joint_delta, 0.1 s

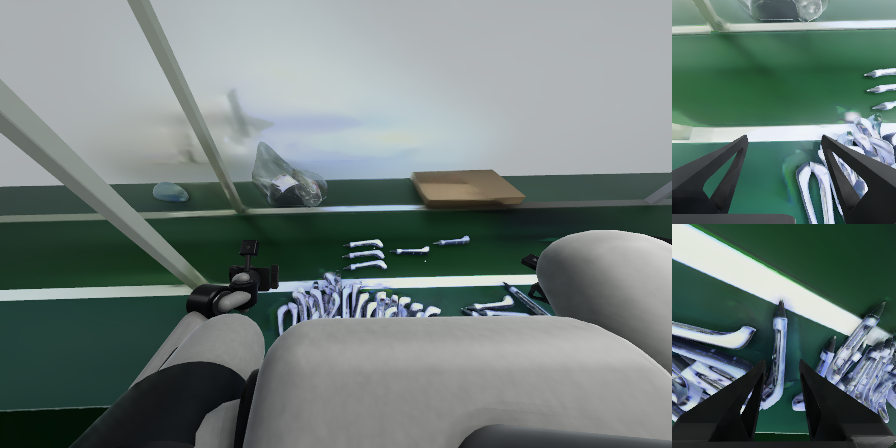R joints -2 81 -23 -73 31 19 -32, 339 -624 78, 22 -10 -97, 40 -90 18, 40. L joints 48 52 33 -149 61 46 20, 381 293 165, 70 1 -71, 1 -100 -1, 89. Torso joints 709. Base. Camera 65 58 701, 70 0 -71, -1 -100 -1

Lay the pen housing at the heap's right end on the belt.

R503497505511500497498502
